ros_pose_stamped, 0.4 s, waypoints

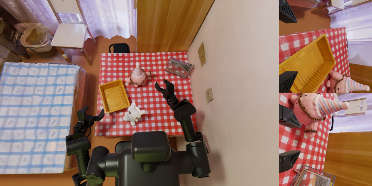R 549 -158 139, 84 26 -48, 29 -96 -1, 58. L 372 340 140, 78 -22 -59, -27 -96 1, 108. Camera 71 36 1221, 34 -2 -94, -6 -100 0
right_pose: {position: {x: 0.5485, y: -0.1577, z: 0.1391}, orientation: {x: -0.853, y: -0.122, z: -0.502, w: 0.078}}
right_gripper: {position: 0.0584}
left_pose: {position: {x: 0.3724, y: 0.3398, z: 0.1399}, orientation: {x: 0.883, y: -0.121, z: 0.449, w: 0.065}}
left_gripper: {position: 0.1078}

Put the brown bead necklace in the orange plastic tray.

right_pose: {position: {x: 0.6019, y: -0.1077, z: 0.1137}, orientation: {x: -0.828, y: -0.161, z: -0.527, w: 0.103}}
right_gripper: {position: 0.0167}
